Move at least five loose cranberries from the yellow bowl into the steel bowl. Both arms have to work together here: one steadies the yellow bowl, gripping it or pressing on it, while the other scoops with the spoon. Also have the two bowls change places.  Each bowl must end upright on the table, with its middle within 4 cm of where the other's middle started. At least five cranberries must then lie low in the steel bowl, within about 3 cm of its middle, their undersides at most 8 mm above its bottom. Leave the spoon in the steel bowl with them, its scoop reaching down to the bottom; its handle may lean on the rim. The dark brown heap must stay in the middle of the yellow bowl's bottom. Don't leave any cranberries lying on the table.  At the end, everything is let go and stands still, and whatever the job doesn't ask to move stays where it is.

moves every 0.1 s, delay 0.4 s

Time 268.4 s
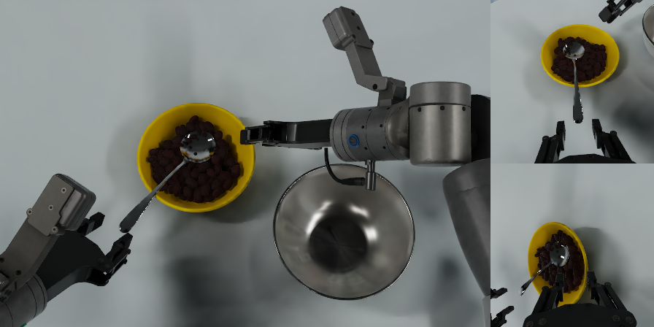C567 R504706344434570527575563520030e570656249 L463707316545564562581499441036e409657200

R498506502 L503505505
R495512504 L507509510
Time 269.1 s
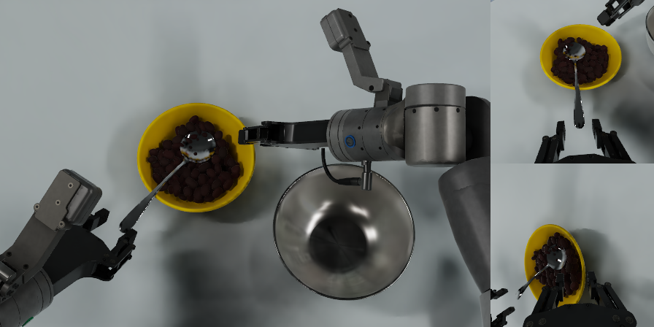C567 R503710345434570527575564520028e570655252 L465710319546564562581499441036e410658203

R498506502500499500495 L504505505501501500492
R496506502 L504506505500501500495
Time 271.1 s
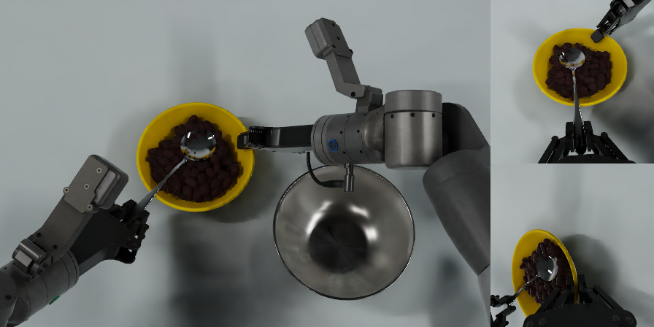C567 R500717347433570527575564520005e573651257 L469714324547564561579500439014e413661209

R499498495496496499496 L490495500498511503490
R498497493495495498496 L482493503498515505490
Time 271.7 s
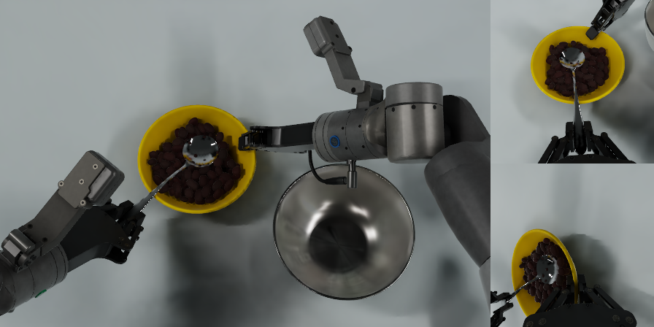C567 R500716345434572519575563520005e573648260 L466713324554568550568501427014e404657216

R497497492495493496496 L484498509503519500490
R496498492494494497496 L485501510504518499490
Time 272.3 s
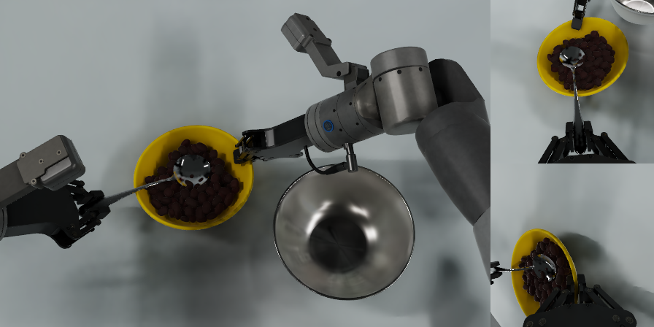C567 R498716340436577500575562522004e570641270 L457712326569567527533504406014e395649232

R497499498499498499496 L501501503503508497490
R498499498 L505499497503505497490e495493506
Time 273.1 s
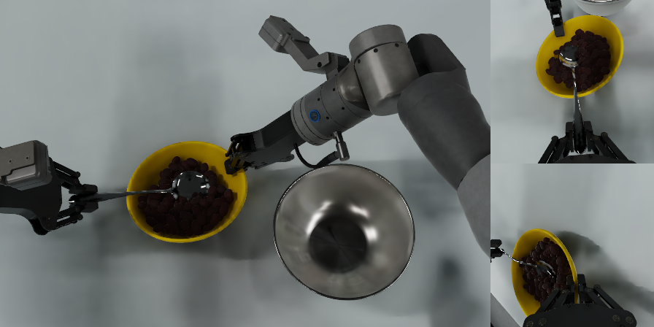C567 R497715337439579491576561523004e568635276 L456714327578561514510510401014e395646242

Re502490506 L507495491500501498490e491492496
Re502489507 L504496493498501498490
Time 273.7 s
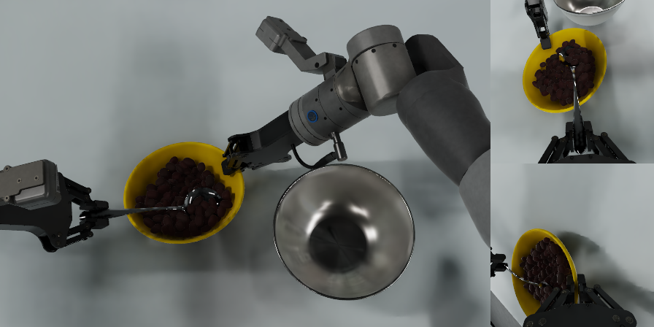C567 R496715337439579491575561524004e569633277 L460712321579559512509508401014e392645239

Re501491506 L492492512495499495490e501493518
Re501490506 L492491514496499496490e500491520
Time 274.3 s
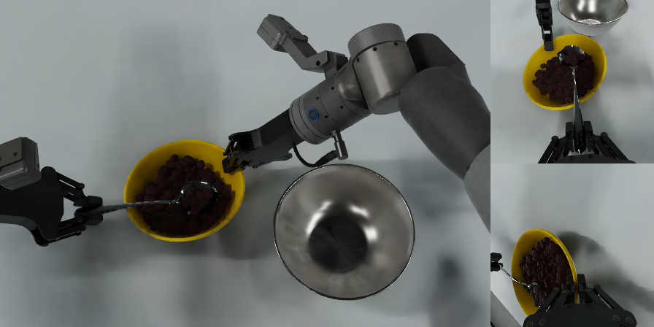C567 R496715337439579491576561524004e570630278 L457710324584554507511496401014e393643245

Re499491506 L497494507499500498490e497490512
Re499490506 L495495506498501499490
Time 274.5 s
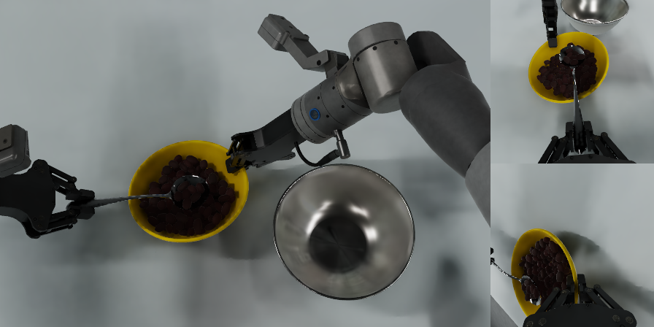C567 R497715337439579491576561524004e570630279 L455709325585553505510493401014e394643248

R503501501 L495495507
L500495505
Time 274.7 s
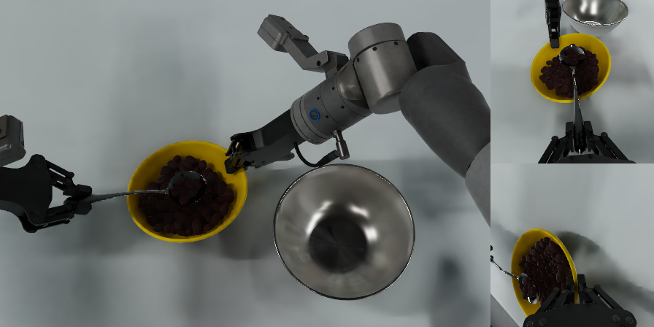C567 R496715337439579491576561523004e570629279 L455708326586551504510491401014e394642250

L501497503
L502497502e499496504
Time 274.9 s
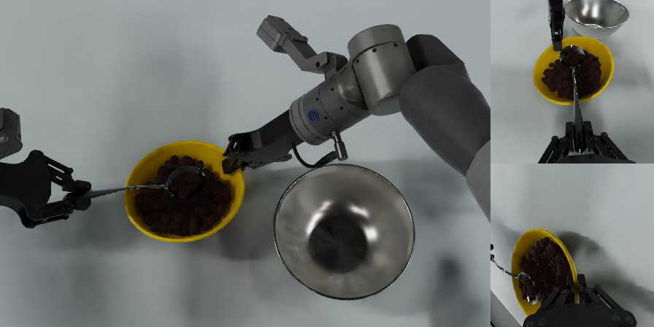C567 R496715337439579491576561524004e570628279 L454708327586551502510489401014e394640252

L502497501
L499498501
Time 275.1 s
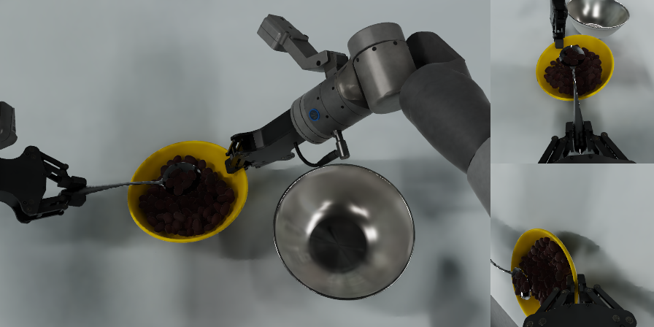C567 R496715337439579491576561524004e570628280 L453708328586551502510488401014e395640253

L500497502
L501498501
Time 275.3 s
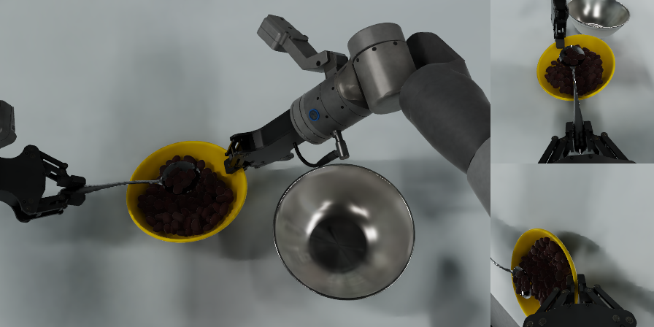C567 R496715337439579491576561524004e570628280 L454708328586551502510488401014e395640253

L501498501
hold
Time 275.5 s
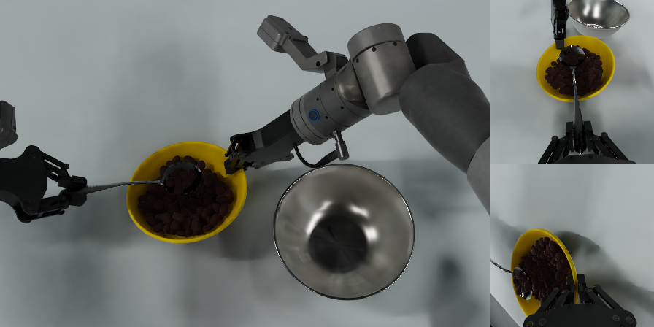C567 R496715337439579491576561524004e570627280 L454708328586551502510488401014e394639254

hold
hold
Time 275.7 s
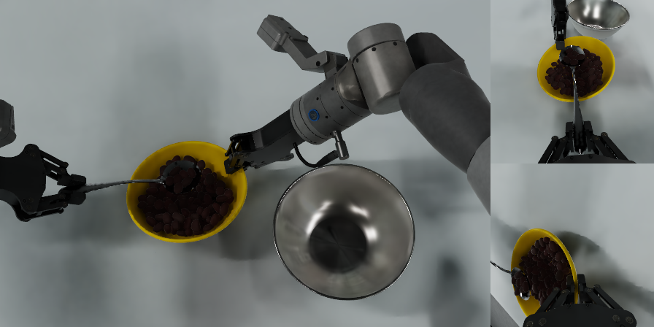C567 R496715337439579491576561524004e570627280 L454707328586551502509489401014e394639254

hold
R500497499502500501496 L500497499499501500490
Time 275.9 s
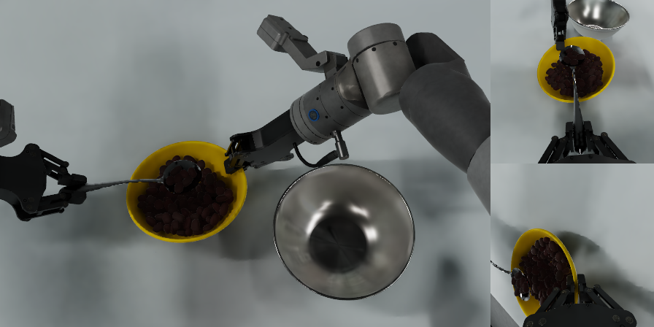C567 R496715337439579491576561524004e570627280 L454707328586551502509489401014e394639254

R501494499505500503496 L501494497
R500491497507499505496 L501491497500501501490
R500490496508499506496 L501490496500501502490
R499489495508500506496 L501489496500503502490e489486501
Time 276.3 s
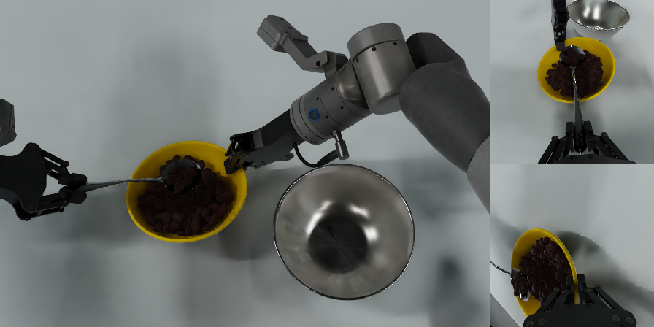C567 R496715337439579492576561524004e572627280 L454707328586551502509489401014e394639254

R499488495509501506496 L501488496500504502490e490484505
R500489498508502505496e522498490 L502490498500505503490
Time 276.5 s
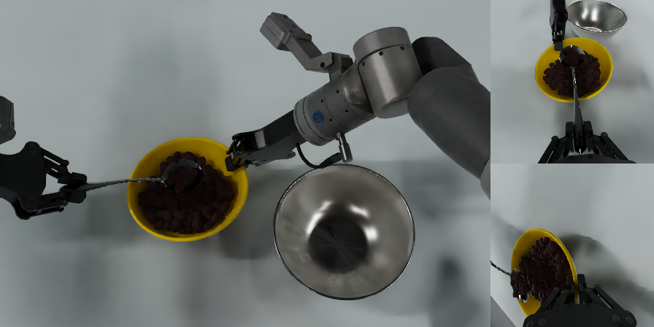C567 R497712337436577498573562529004e577627278 L454704328586551501508489401014e393638253

R501491501506504504496e518499491 L506490500499505502490
R504495506504508502496 L513493500499506501490
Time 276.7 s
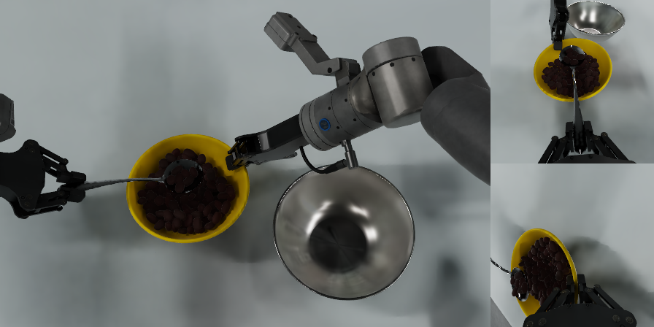C567 R497710337433574503571563533004e582628275 L455702327585552499506489401014e391635254

R506496510502511502496 L519495501500506500490
R509497516501514501496 L527499499500504500490e505495512
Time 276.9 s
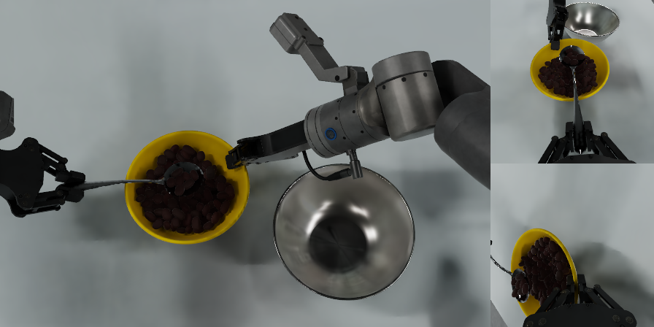C567 R496708337431572507569564534004e586627273 L455700326584553497504489401014e390633255

R511498520501517501496 L532501497500503500490e504495511
R515499522500518501496 L534503493500504501490
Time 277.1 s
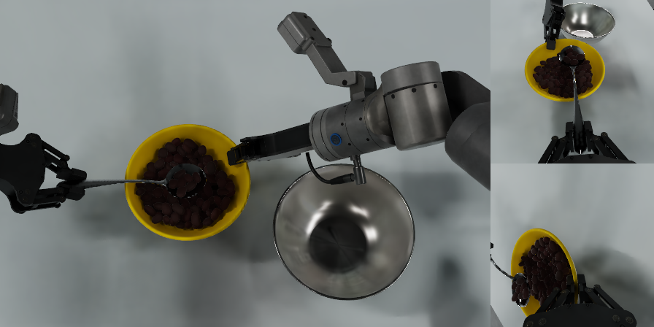C567 R498707339430571513570563533004e589628271 L457698326584554494500488401014e391633256

R519501522500518501496 L536502494
R524501523500517500496 L535502494500502500490
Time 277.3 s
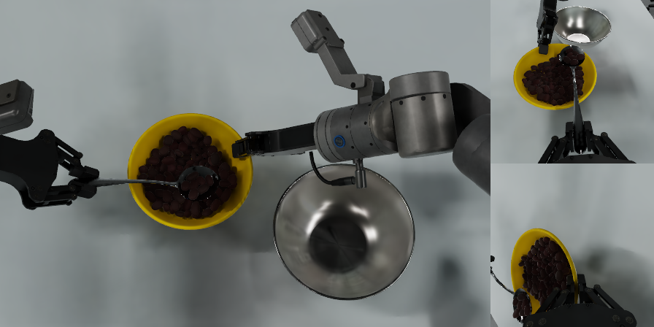C567 R500707342432570521573563526004e591629269 L462698327584553492498489401014e392632258

R527501521500516500496 L532503493499503500490
R520500514500511500496 L521503494
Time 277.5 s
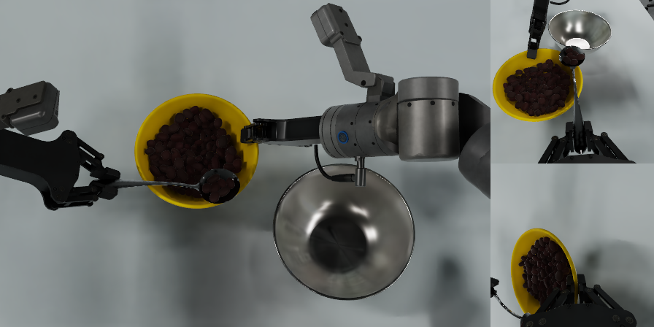C567 R504706348436569532576564514004e592630267 L470699325583554490495489401014e394632260

R521501512500510500496e504506491 L518501496
R526501515500511501496e505507490 L518502498e503496507
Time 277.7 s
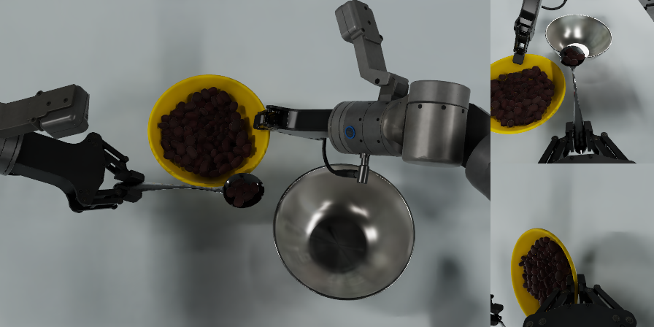C567 R509707352440570540577564505004e594631265 L476699324583554489494489401014e395633261

R530501516500512501496 L520502496e504496508
R532502513500512500496 L517502496501502501490
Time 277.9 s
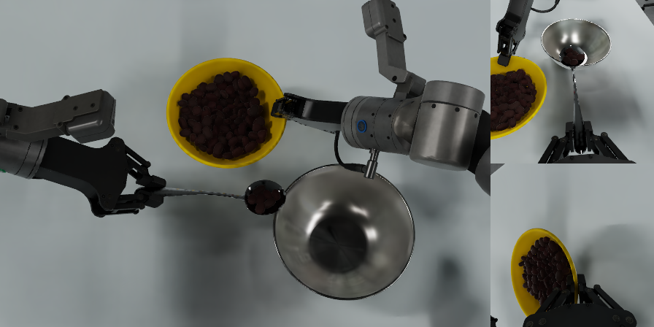C567 R513707355443570544577563500004e594631264 L480699323583554487492488401014e396634262

R534502510500512500496 L517500496
R533502509499511500496 L517500496500502500490
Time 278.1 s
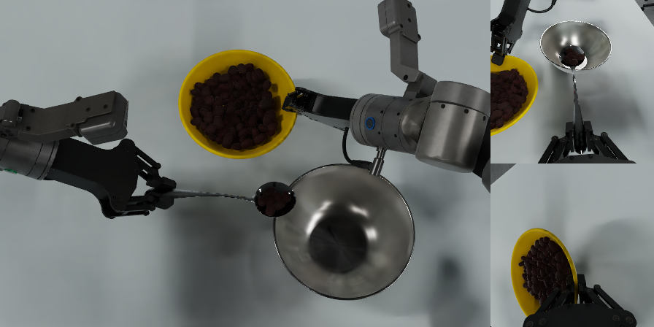C567 R519707358447569549577564492004e596632262 L484700323583554488493488401014e397633263

R534502506500511500496 L515500497501502501490
R536501504500511500496 L515500498
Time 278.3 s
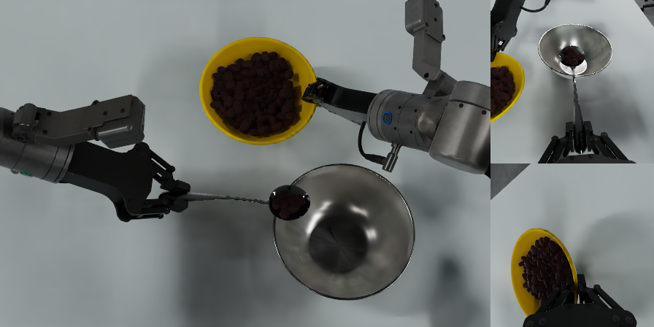C567 R526707361452569554576564486004e597632260 L487700322583555487492489401014e398633264

R536503500499511500496 L514500497
R535502498500511500496e510504483 L514500497501501501490
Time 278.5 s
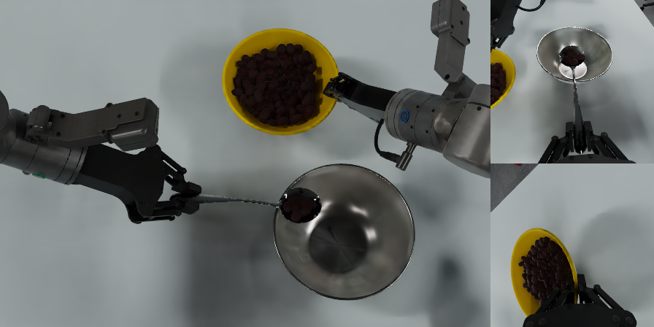C567 R532708362455570556575564481004e599632259 L489700321583554487491489401014e399633264

R532502496500509500496e510504482 L512500497502501502490
R528503495500508500496 L510499497
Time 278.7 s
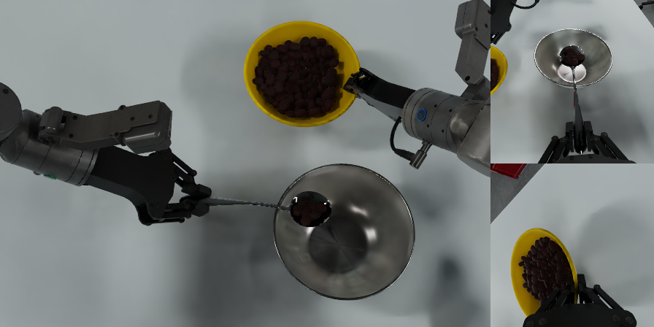C567 R539708363460569560573564475004e601632257 L492700321582555487491490401014e399634265

R518501497500506500496 L507499498
R514501497500504500496 L505500499501501501490
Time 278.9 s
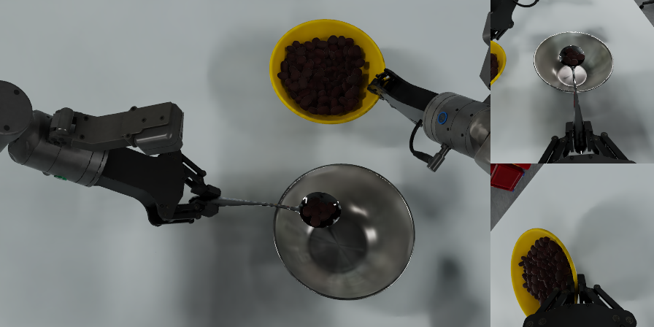C567 R548708362465569563570564468004e603632252 L495700320582556487491491401014e400634265

R513500498500504500496 L505500499
R514500498500504500496 L505500499
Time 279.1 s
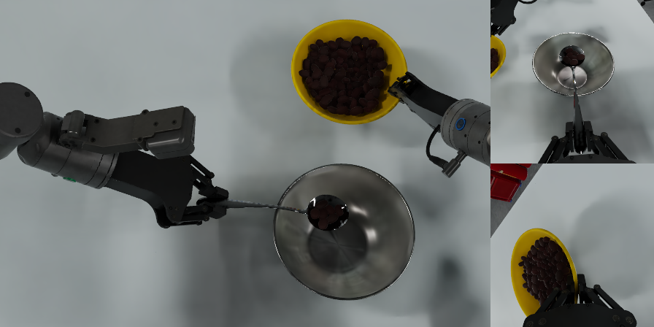C567 R553709361469569565568564465004e605632250 L497699320581557487490492401014e400634265

R510500498 L505500499
R508500499500502500496 L504500499501500501490
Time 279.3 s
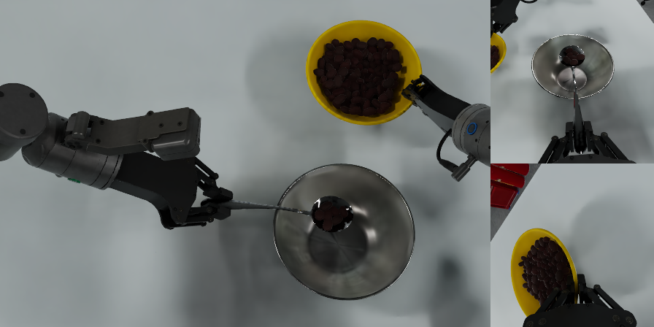C567 R555709361470569565568564463004e606632249 L497699320581557487490492401014e401634266

R506500499 L503500499
R506500499500502500496 L502500499
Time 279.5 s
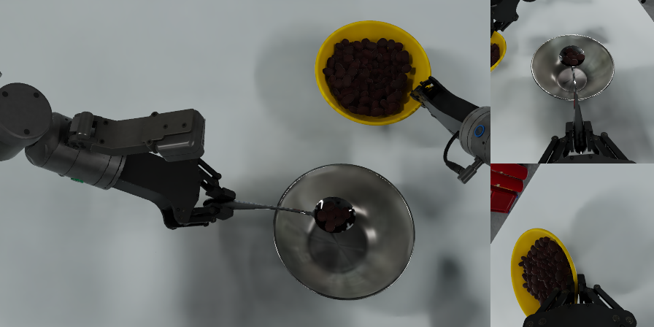C567 R558709360472569566567564461004e607632248 L498699320581557487490493401014e401634266

R507500499500503500496 L501501500
R507500499 L502501499
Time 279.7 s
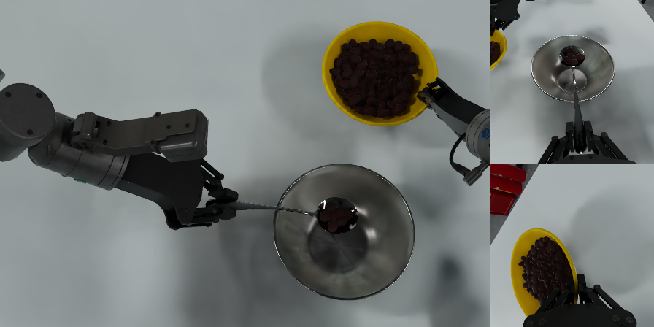C567 R559709360473569567566564460004e607632247 L499699320581558488490493401014e401634266

R504500499 L502500499
L502500499
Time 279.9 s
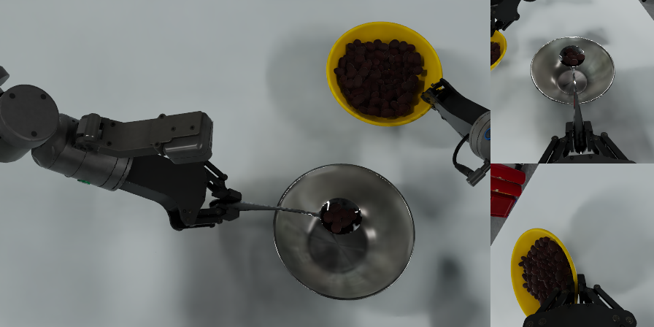C567 R561709360474570567566564460004e607632247 L499699319581558488490493401014e401634266

hold
hold
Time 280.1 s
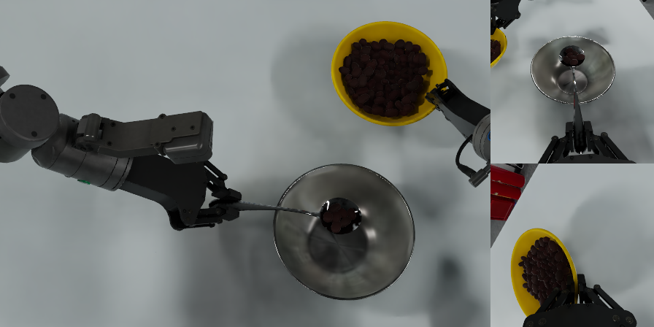C567 R562710360475570567565564458004e608631246 L499699319581558488490494401014e401634266

hold
hold
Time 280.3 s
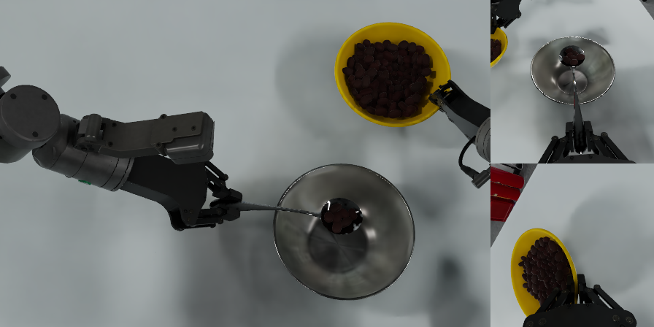C567 R562709360475570567565564458004e608631246 L500699319580558488490493401014e401634266

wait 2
L500500501504502504490
L499500502509502507490
L500497503513503510490
L498498503514503512490
L500496503515504511490
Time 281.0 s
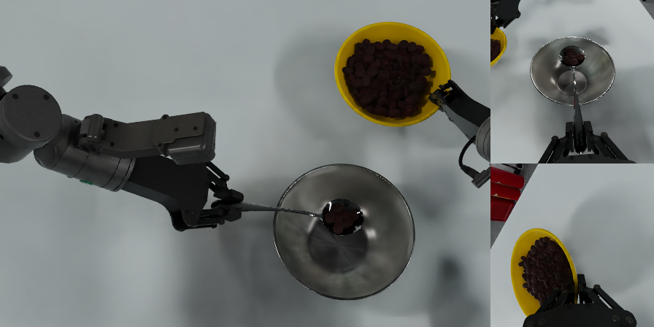C567 R562709360475570567565564458004e608631246 L500700319579560488489495401014e401634266

L499497503515504511490
L500498502515504511490
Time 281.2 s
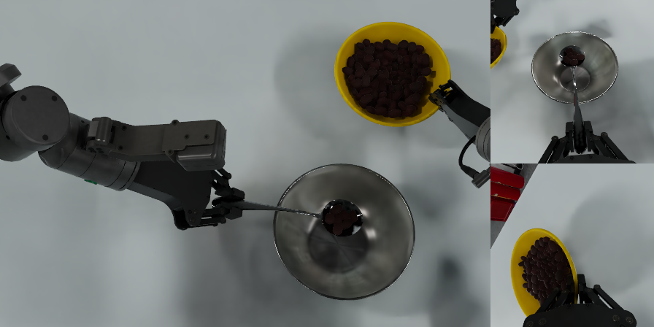C567 R562709360475570567565564458004e608631246 L499700321573568495487506401014e400632267

L501499501516505511490
L502501500516507510490
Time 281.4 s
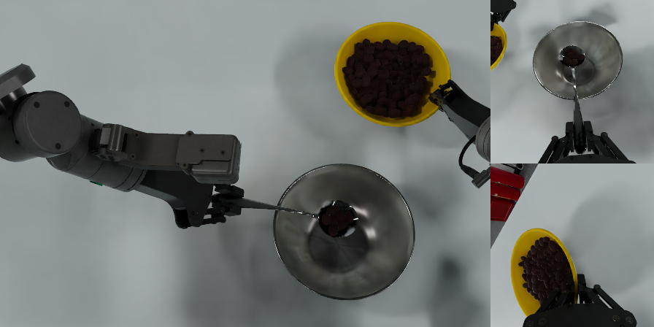C567 R562709360475570567565564458004e608631246 L499699321568573499484514402014e399630267

L503503499515508509490
L503504498515508508490
